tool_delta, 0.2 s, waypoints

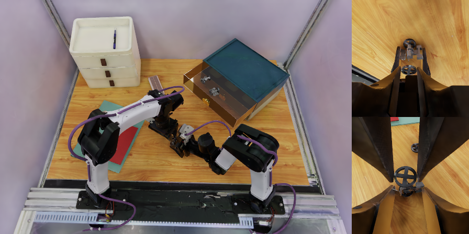R -13 931 416, -82 26 51, 52 -2 85, 45. L -29 885 422, 1 100 1, 52 -1 85, 24. Camera 957, -1 86 51, 100 1 0

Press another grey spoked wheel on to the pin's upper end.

R500500500500499500494 L502499507500500501493
